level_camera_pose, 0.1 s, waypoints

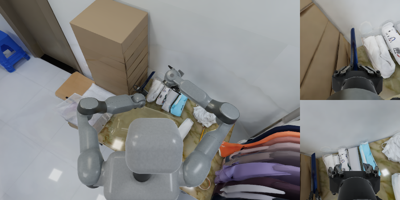R 198 1090 739, 15 90 41, 74 17 -65, 77. L -37 1216 808, 7 60 80, 74 50 -45, 13. Camera 1359, 2 87 50, 100 -2 0
R550772435515590541574517435077 L491804452507560580574550455013

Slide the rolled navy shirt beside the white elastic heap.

L491804452507560580574550455000
